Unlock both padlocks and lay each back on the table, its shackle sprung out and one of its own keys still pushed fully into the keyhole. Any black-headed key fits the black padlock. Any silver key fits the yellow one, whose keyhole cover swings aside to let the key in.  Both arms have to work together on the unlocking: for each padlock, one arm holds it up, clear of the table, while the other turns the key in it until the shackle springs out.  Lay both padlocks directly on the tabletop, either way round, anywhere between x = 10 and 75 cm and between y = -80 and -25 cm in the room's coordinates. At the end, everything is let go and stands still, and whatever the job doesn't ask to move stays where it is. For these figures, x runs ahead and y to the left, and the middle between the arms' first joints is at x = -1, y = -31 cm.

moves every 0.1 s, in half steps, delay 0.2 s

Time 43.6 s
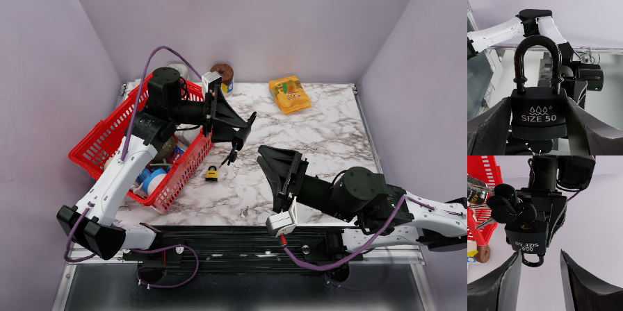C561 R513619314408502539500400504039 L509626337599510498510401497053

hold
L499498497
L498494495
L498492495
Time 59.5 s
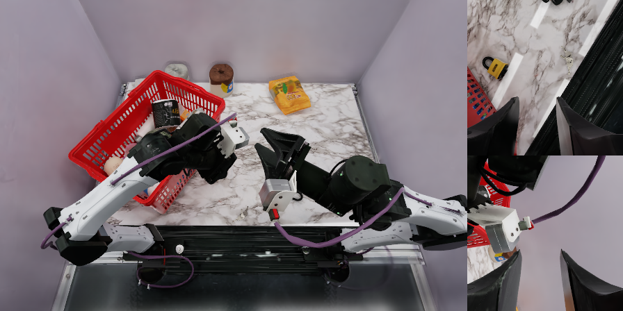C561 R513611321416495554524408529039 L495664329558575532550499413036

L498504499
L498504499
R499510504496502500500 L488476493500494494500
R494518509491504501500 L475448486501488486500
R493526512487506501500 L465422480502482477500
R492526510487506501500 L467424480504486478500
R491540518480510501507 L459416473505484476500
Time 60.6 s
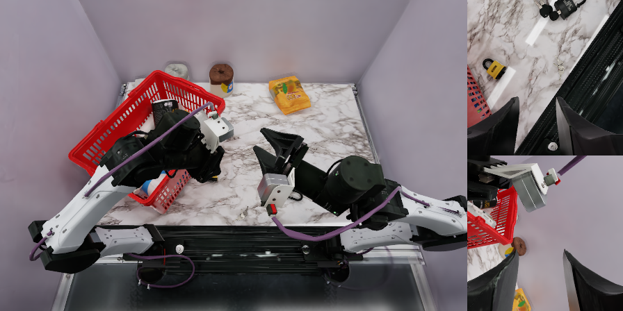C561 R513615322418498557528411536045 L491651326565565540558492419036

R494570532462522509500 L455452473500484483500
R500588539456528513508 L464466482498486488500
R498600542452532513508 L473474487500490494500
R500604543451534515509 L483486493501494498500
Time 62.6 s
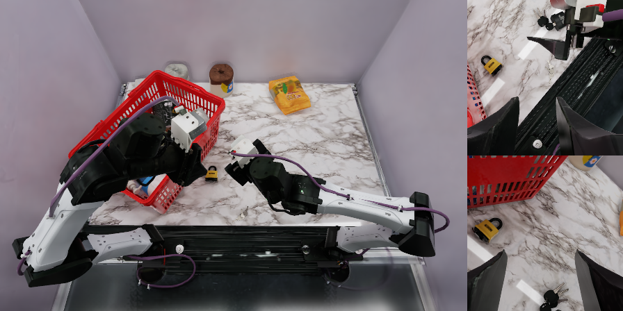C561 R508671345454532583575465556069 L483641321568557546564485425036

R491572529483526517500
R489582534480530518500
R484594535478534517500
R480596533476538516500
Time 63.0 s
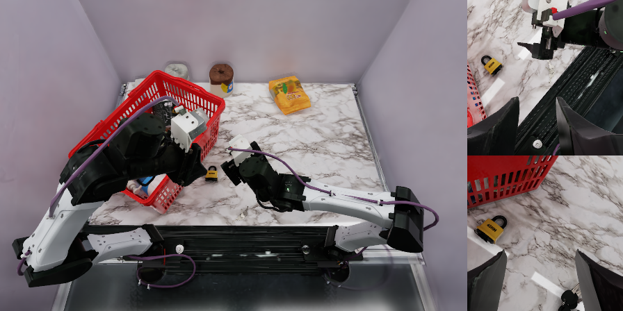C561 R505682349459538583582474551069 L483641321568557546564485425036

R481580527481536516500
R469566524482538519500
R454546525485540522500
R454530525487538521500
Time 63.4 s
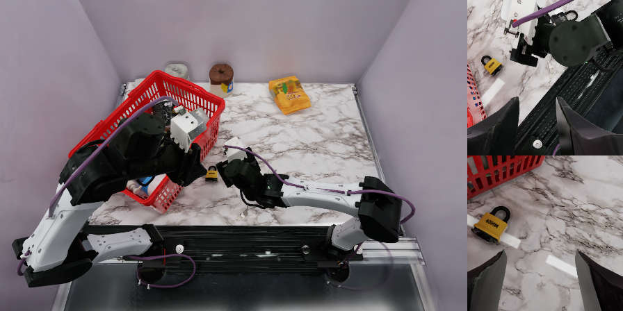C561 R502699352469547583589483543069 L483641321568557546564485425036

R455538517488536515500
R464542509491532507500
R466540504492528503500
R471536502495524502500
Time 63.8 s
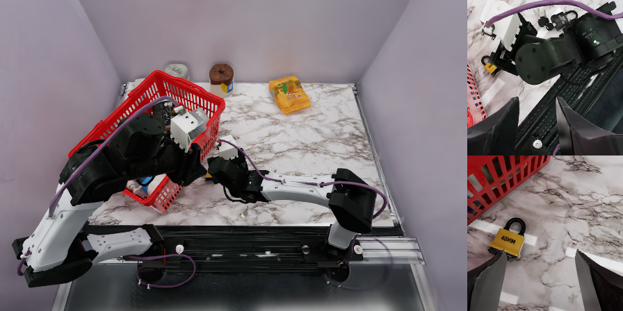C561 R494705355477551583595495530069 L483641321568557546564485425036

R484526502496522500500
R491520505498518499500
R498518506501516496500
R500518504502512494500
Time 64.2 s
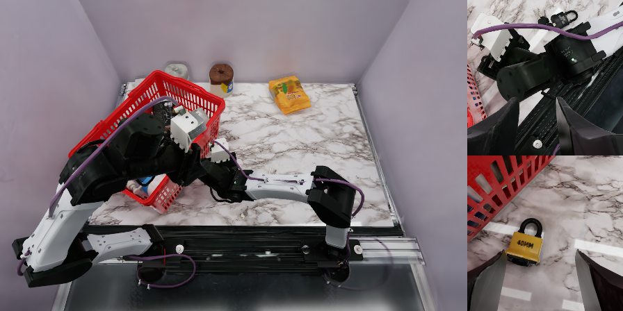C561 R487711355482554582598500522069 L483641321568557546564485425036

R500520504503510493500
R500518506502510494500
R497514507504510495500
R497514507504510495500
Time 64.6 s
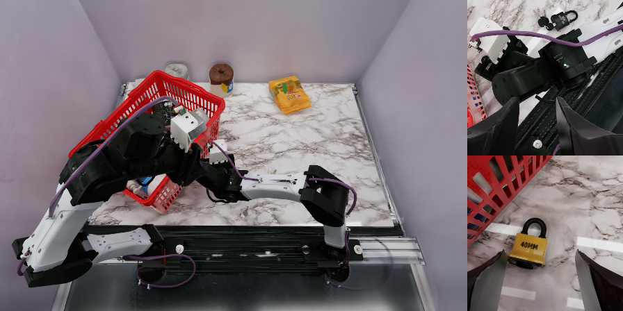C561 R486714355484555582598501519069 L483641321568557546564485425036

R500508506504508495500
R503504503504506495500
R505498504504506495500
R505496504504506495500
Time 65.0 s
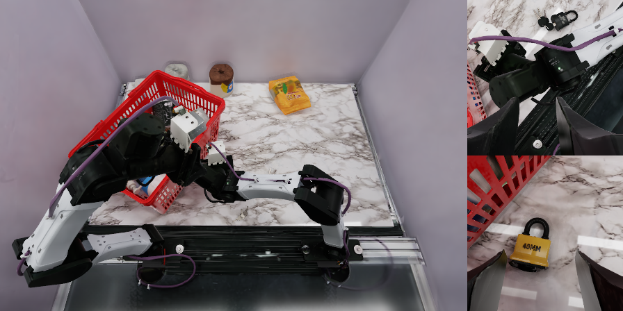C561 R485717356485555582598501517069 L483641321568557546564485425036

R505496504504506495500
R505496504504506495500
R505498504504506495500
R508504501503504493500
R508506501502502494500
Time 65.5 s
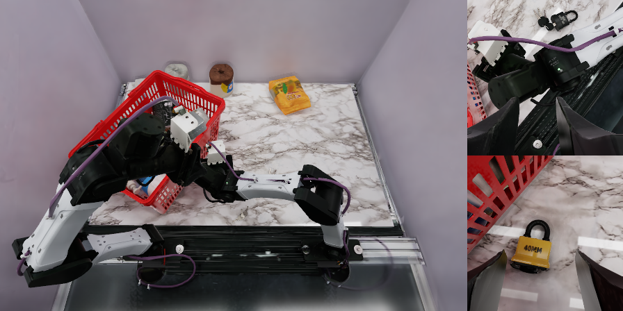C561 R484716356486554583599501516069 L483641321568557546564485425036

R506504500
hold
hold
hold
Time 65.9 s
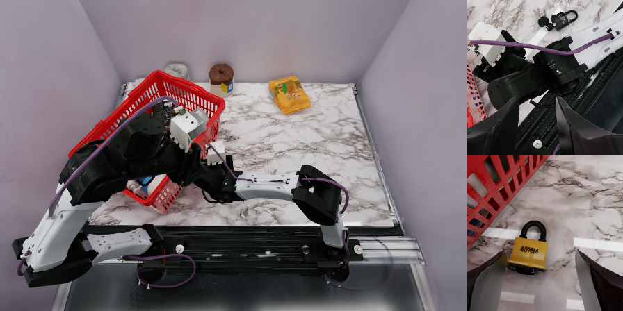C561 R485716356489554584599498514069 L483641321568557546564485425036

R493510502498510499500
R483520504498520499500
R474528505498530499500
R477534504498534499500
R496542505499528497500
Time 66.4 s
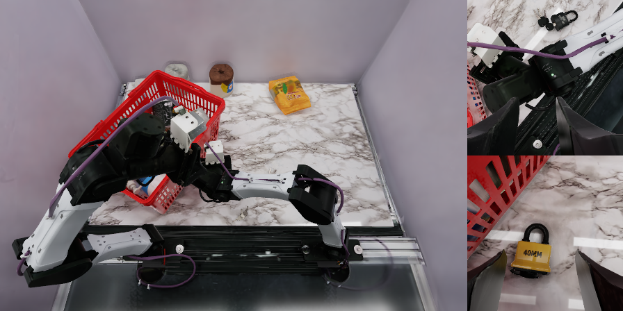C561 R483717357492553584600499510069 L483641321568557546564485425036

R512542509499520497500
R512544513498510499500
R509528510
R506522513
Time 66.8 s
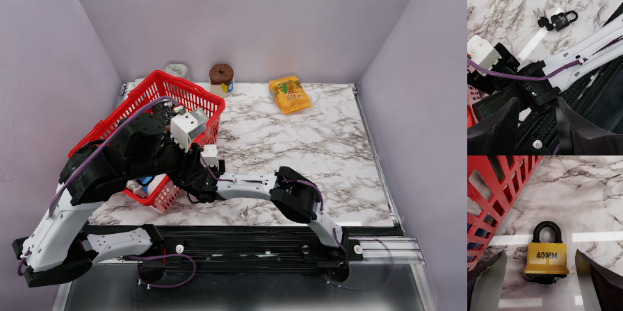C561 R480723357502554584600497499069 L483640321568557546564485425036

R505520515
R506526517
R509532516
R509530516
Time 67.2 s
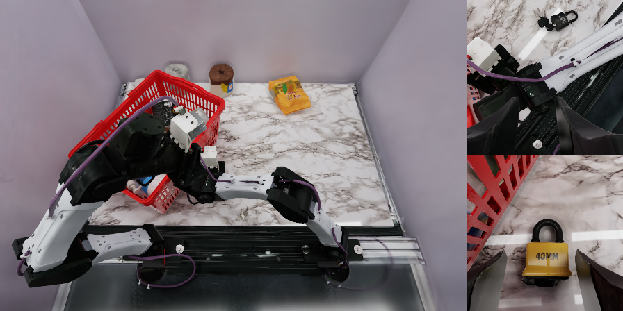C561 R480725357503554584600497498069 L483640321568557546564485425036

R508534518
R508534518
R507530516
R507526514
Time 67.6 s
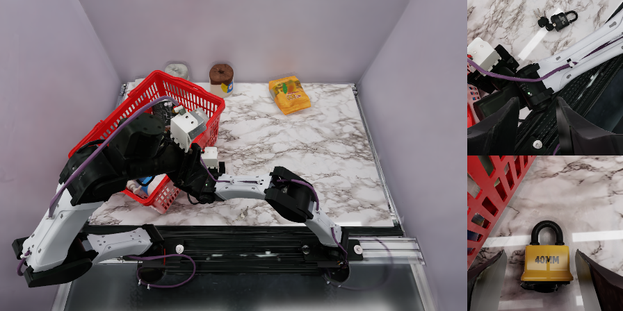C561 R480727358504553585600498497069 L483640321568557546564485425036

R506522511
R506520511
R506520511
R506520511
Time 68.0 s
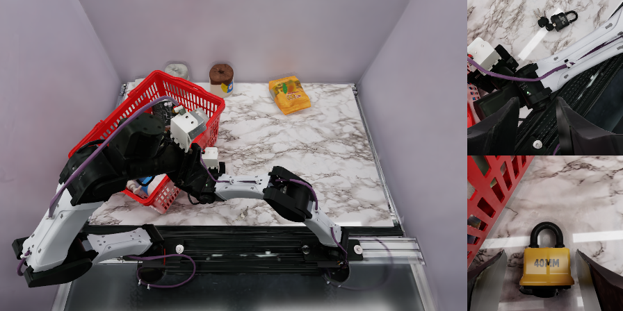C561 R480729359504553585600498496069 L483640321568557546564485425036

R505518509
R503512503
R500506496
R497502492
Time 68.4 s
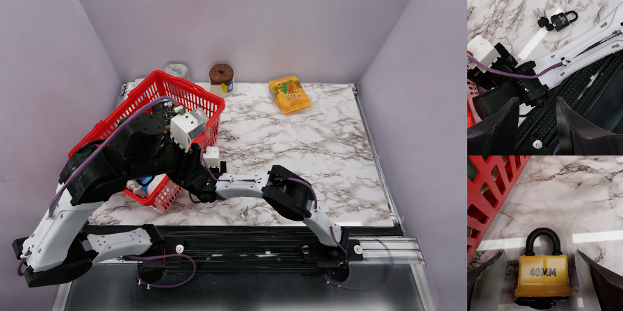C561 R481731361505553585600498495069 L483640321568557546564485425036

R498500493
R498500493
R498500493
R498500495
R500500496
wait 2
R501500498498498499460
R503500499498500499460
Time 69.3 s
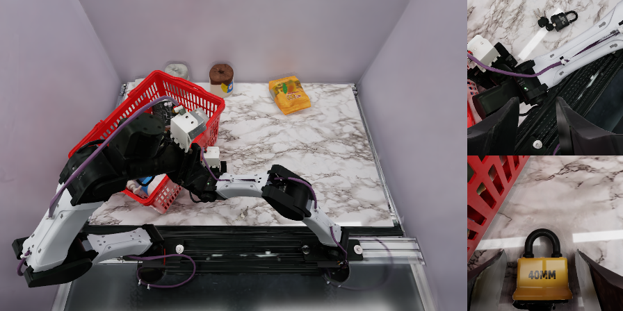C561 R481731361505553585600498496069 L483640321568557546564485425036

R505500498499500497460
R507498498499500497460
R507498498499500497460
R507498498499500497460
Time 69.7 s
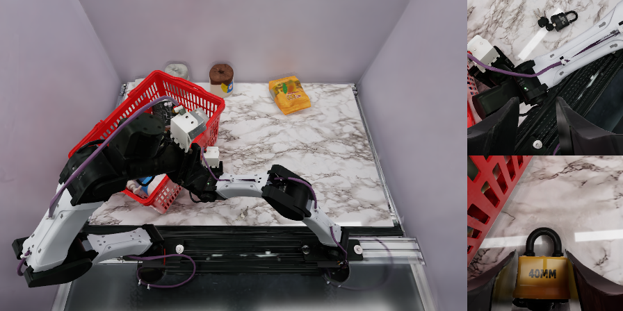C561 R480731361503554584600500496046 L483640321568557546564485425036

R507486494
R506474490
R516454481
R524436473
R537418465492502514490
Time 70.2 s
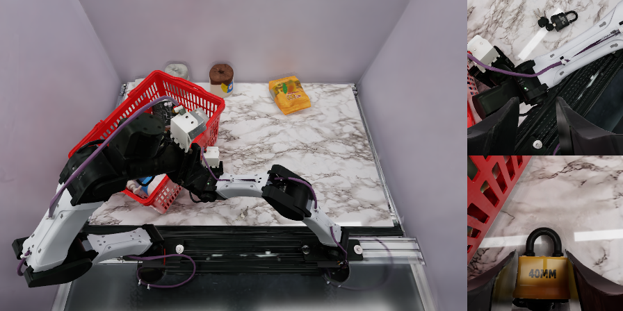C561 R481731360504554584600499496046 L483640321568557546564485425036

R542402465486502531490
R522404483492506538490
R501412498490506548490
R489436513488508553490
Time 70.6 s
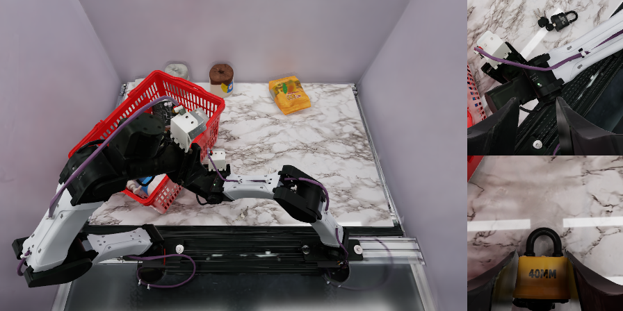C561 R490728353504563578600494499046 L483640321568557546564485425036

R493462517480506557490
R487460521478506562490
R470436527482502573490 L511516494496504505500
R456416530486500578490 L520532488492508510500
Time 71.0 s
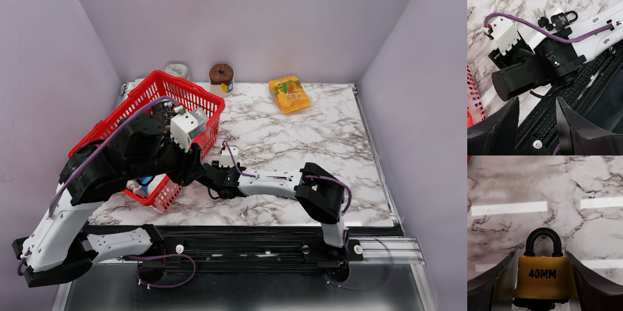C561 R495725350497572569600507497046 L483640321568557546564485425036

R453400531491496578490 L530556473488514519500
R453392533497494574490 L536578458483518526500
R453394533500494566490 L535590456480516529500
R459384533504492566490 L530596456480514533500
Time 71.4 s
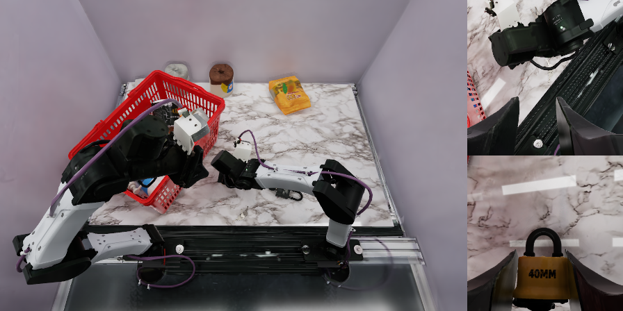C561 R497722351480579558596529493046 L485642319569558543561486422036

R465374535507490565490 L524594456482510534500
R469370535510490562490 L520590454485510533500
R475354537516488562490 L523590458486508535500
R477344536520486564490 L527594463487508538500
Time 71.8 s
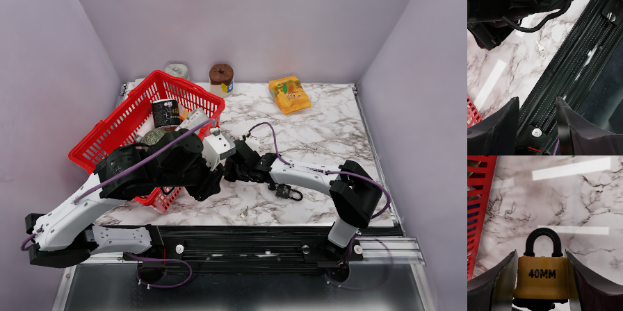C561 R498715353464578551588546492046 L492654313564570531553489416036

R482346534521486562490 L532596468489506539500
R487340533521486560490 L531600469491506539500
R488336530523486561490 L531596471494504538500
R492334527521486560490 L534592475494504536500
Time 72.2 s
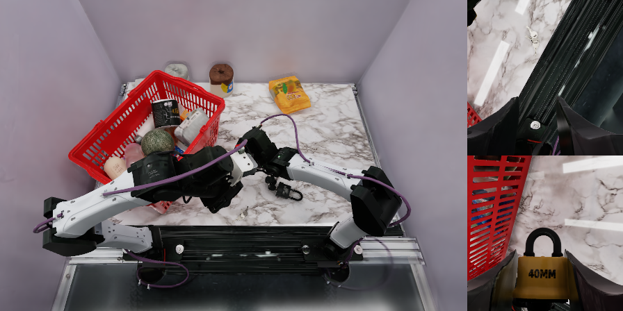C561 R501703355448570549578562494046 L499665308554581524548494412036

R487358521523488550490 L523570481496502526500
R490356520519488550490 L520574482496502526500
R492354516516490552490 L519578479497504529500
R498342516512490556490 L525590475496506533500
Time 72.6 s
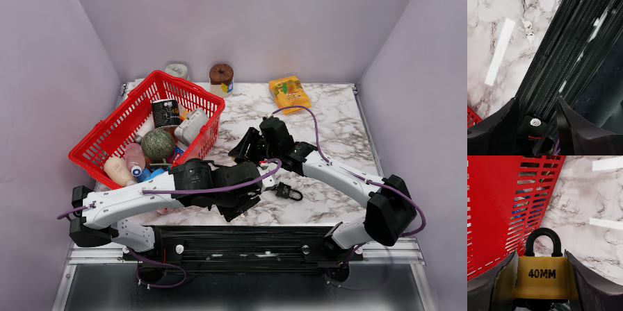C561 R503691357436560548567574496046 L505676305542588520544499410036

R495354517515494549490 L515576478497504529500
R496344509516492552490 L508580484495502530500
R499334502515488553490 L503580486495502530500
R498348506517490550490 L498566488497500525500
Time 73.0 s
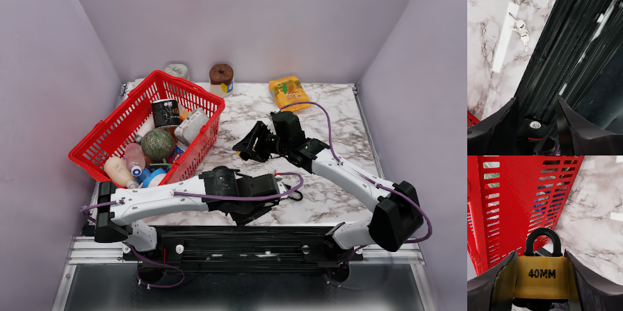C561 R506683357428554545557582494046 L510686303532593518541503409036

R506336507517490550490 L500578485495504530500
R496354505520492542490 L491554486496502522500
R497356503520490542490 L489566496492502527500
R503356499522490541490 L486578507486502531500
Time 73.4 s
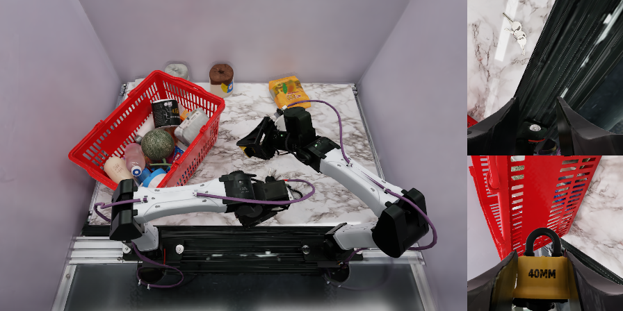C561 R509676357422546541547588491046 L513695303523596516540506408036

R505356498522490541490 L485592516482502536500
R502364501525492536490 L476592527477500532500
R495378502527494530490 L470576531477498525500
R490388505528494526490 L470556527476500516500
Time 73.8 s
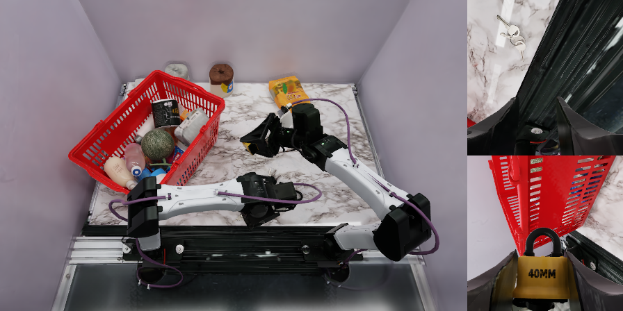C561 R511670356417541538539591488046 L515706306512599512539506408036

R491398507527496524490 L467548517479500515500
R493400508529496524490 L465546506479502515500
R492400510529496524490 L463544496483502517500
R492406510528498522490 L463540490483502515500
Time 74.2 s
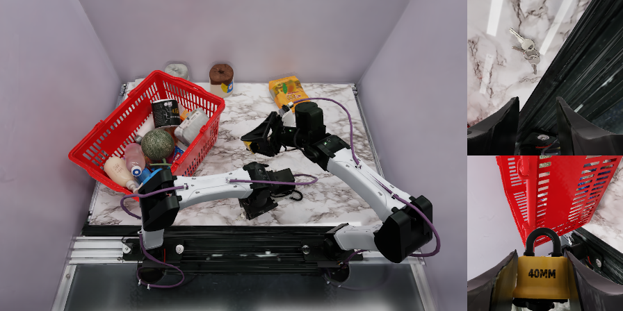C561 R511667355416538537537592489046 L514713313508600505542502409036

R494422510525498518490 L464536488486502514500
R494450509519500512490 L465534486489502513500
R496480509510500506490 L464534488489502513500
R498498510 L464532488489502513500
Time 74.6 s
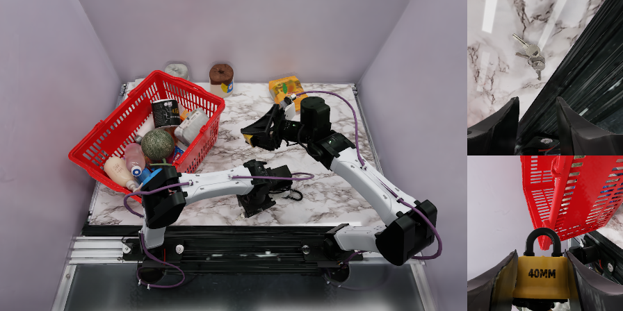C561 R510656355412528539529596497046 L513717315507600502542499409036

R499504508 L464530488488500515500
R500508506 L467526487488500515500
R499512504 L466522482488500515500
R499512504 L468518479489502513500
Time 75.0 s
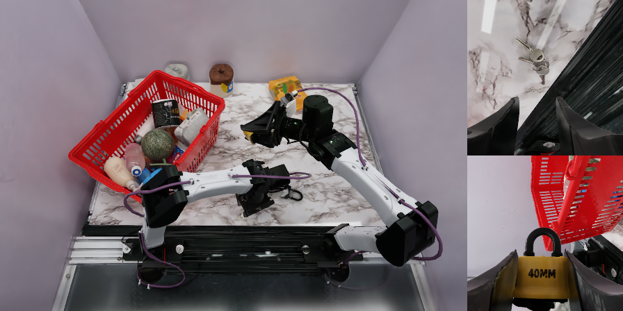C561 R510654356411524540527596502046 L513719316507600501541498409036

R499512504 L466516478490502513500
R499512504 L466516478490500513500
R499512504 L466514478490500513500
R499512504 L469510481491500512500
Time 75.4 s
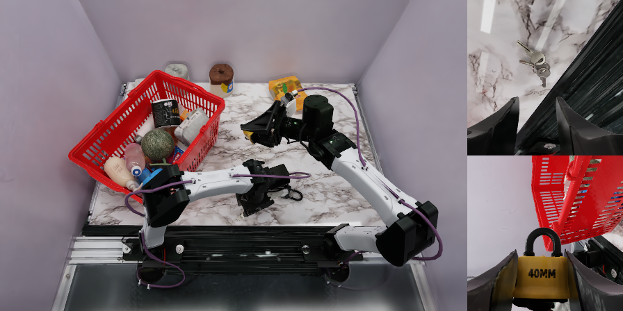C561 R510653356411524540527596502046 L513720316507600501541498409036

R499510504 L478504485494500510500
R499508502 L485500490495500507500
R500506500 L490500494
R501504498 L495500496
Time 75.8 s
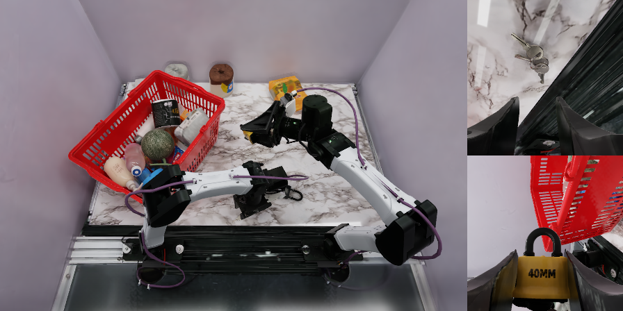C561 R510654356411524540527596501046 L510722315503600498541497409036

R501504498
R501504498
R501504498
R501504498
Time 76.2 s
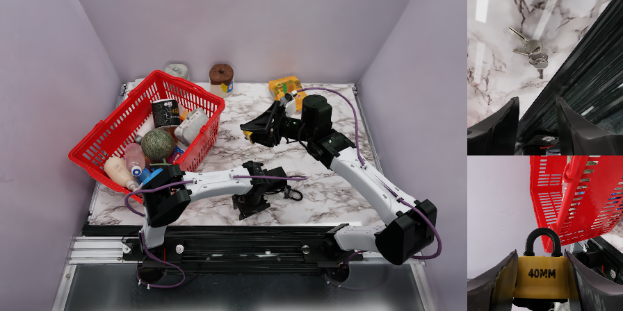C561 R510654357412525540527596501046 L509722314502600497541496409036

R501504498
R501504498
R501504498
R501504498
R501504498
R501504498
R501504498
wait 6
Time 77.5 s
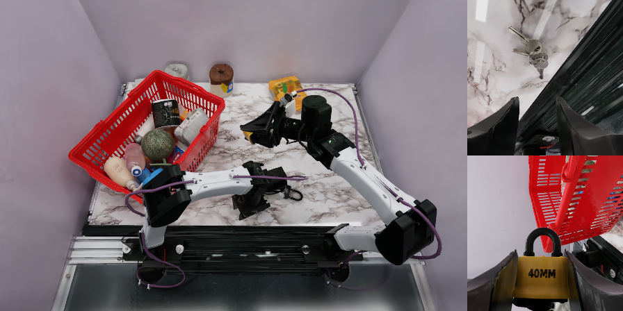C561 R510655356412525540528596500046 L509722314502600497541496409036

hold
L501508498
L501518498
L501526496500502500500
L503532497
L509532499
L511530500
L513526501
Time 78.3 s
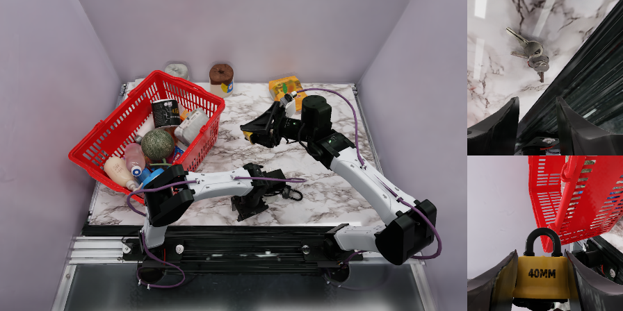C561 R510655356412525540528596500046 L507725313499600496541496409036

L513518501
L513518501
L511518500
L509520499
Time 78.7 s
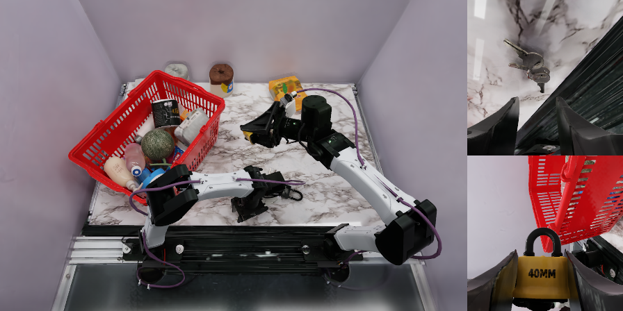C561 R510655356412525540528596500046 L508729313500600496541496409036

L507518498
L509516499
L509510499
L509508499
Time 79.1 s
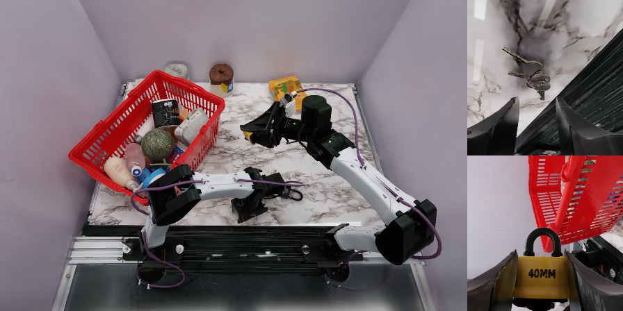C561 R510655356412525540528596500046 L508731313500600496541496409036

L507506498
L507504498
L507504498
L507502498
